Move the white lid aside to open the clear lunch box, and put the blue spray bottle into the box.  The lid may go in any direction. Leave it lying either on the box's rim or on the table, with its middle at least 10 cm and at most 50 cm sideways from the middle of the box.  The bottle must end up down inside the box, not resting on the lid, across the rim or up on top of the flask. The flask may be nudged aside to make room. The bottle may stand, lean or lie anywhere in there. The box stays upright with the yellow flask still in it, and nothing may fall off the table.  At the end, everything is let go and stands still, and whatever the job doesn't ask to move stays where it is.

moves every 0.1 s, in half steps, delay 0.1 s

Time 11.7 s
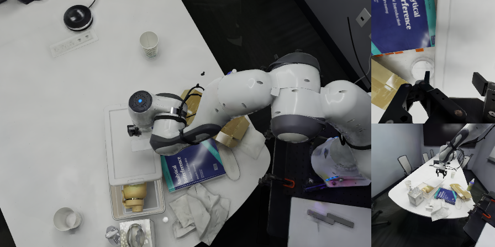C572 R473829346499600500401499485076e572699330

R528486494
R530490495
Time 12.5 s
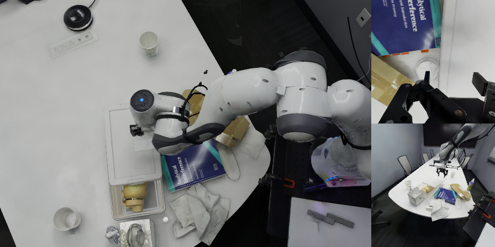C572 R476826345501600500401500485076e575695330

R499504501
R496504501
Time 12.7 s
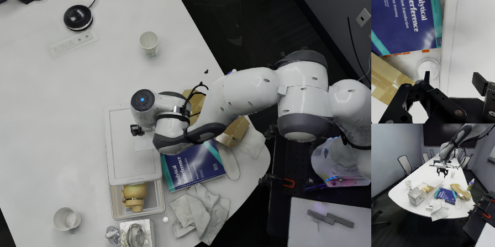C572 R477825345501600500401501485076e575695330

R494504500
R494504500
R494504500
R494504500
R494504500
R493504502
R497504509e499502504
R510502530500496500500e503498514
R529500562499492499500e510492527
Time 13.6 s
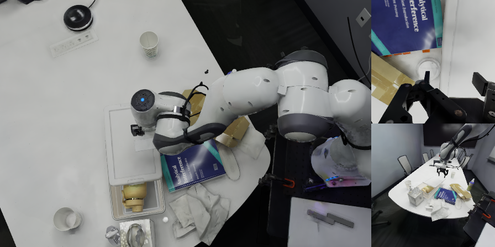C572 R477826345501600500401501485076e575695330

R554498597496488496500e522484544
R582496628494484494500e535474559
